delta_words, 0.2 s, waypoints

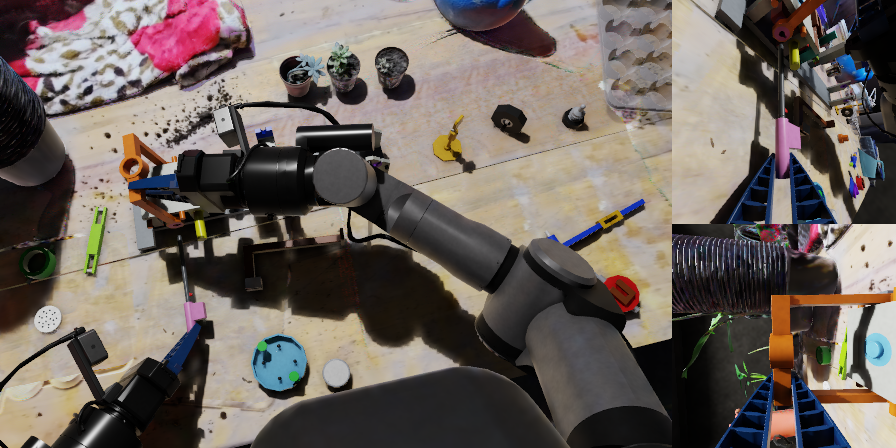R -258 692 274, -99 16 5, 17 99 4, 16. L -205 804 97, 42 41 81, 54 -83 13, 13. Camera 841, 0 95 31, 100 0 0

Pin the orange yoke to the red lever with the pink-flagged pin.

R right 1 down 1 away 1 tipaway 0 close 16 L left 2 down 1 away 6 tipaway 0 close 13
